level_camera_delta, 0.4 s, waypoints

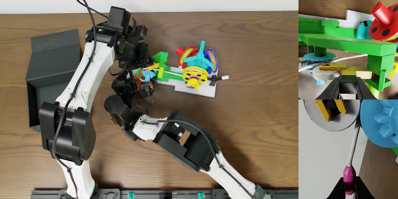R -86 798 389, 11 6 99, 19 98 -8, 10. L -13 733 383, 56 81 14, 83 -55 -13, 16. Camera 915, -2 94 33, 100 2 0

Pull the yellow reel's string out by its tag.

R500500500500500500490 L502500502501502499484
